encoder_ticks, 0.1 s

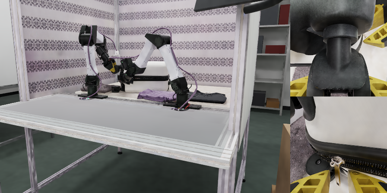R joints 76 116 60 29 28 30, 196 185 85, 63 67 -40, 61 -74 -27, 18. L joints 22 75 61 -76 37 93, 223 277 158, 19 -56 -81, -95 -30 -2, 43. Camera -1213 -687 312, 88 44 -20, 45 -89 0
2910,3368,2735,2383,2362,2384,18,2298,2897,2737,1183,2468,3102,43

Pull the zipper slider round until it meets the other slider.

2910,3368,2735,2385,2362,2384,18,2307,2895,2758,1128,2420,3133,0
